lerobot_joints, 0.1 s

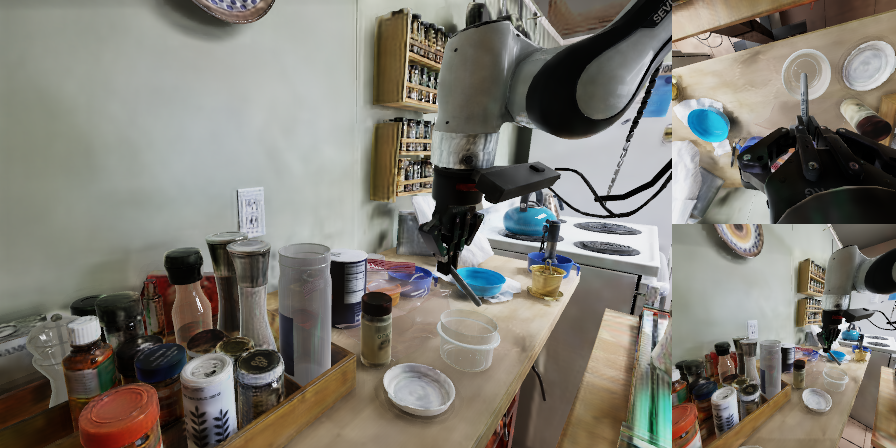R joints 16 -17 23 -154 -6 139 54, 335 222 149, 11 -13 -99, 22 97 -10, 13. Camera 106 730 330, 68 -71 -21, -72 -69 0
{"j1.pos": 15.8, "j2.pos": -17.4, "j3.pos": 22.9, "j4.pos": -154.5, "j5.pos": -5.8, "j6.pos": 139.3, "j7.pos": 54.0, "grip.pos": 15}

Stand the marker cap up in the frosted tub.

{"j1.pos": 9.8, "j2.pos": -25.0, "j3.pos": 34.0, "j4.pos": -161.2, "j5.pos": -14.7, "j6.pos": 146.5, "j7.pos": 80.5, "grip.pos": 0}
